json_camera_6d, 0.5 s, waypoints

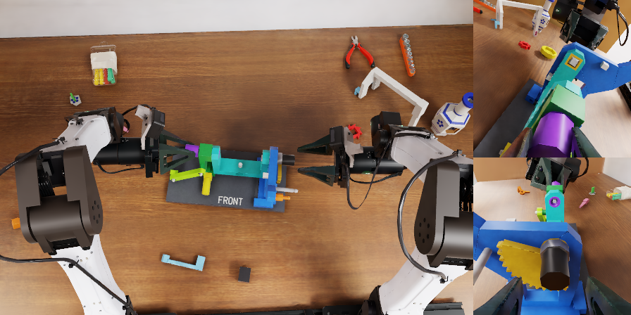R 141 5 828, -99 0 17, 7 -91 40, 45. L -101 -14 841, 99 -1 17, 13 65 -74, 27. Camera 906, 1 -36 -93
{"right": {"position": [0.141, 0.005, 0.828], "rotation": [-0.156, -0.404, -0.901, 0.072, -0.915, 0.398], "gripper": 0.045}, "left": {"position": [-0.101, -0.014, 0.841], "rotation": [0.103, -0.756, -0.646, 0.134, 0.654, -0.744], "gripper": 0.027}}

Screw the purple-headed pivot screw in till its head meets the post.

{"right": {"position": [0.141, 0.005, 0.828], "rotation": [-0.156, -0.403, -0.902, 0.071, -0.915, 0.396], "gripper": 0.046}, "left": {"position": [-0.102, -0.016, 0.841], "rotation": [0.105, -0.727, -0.679, 0.133, 0.687, -0.715], "gripper": 0.044}}
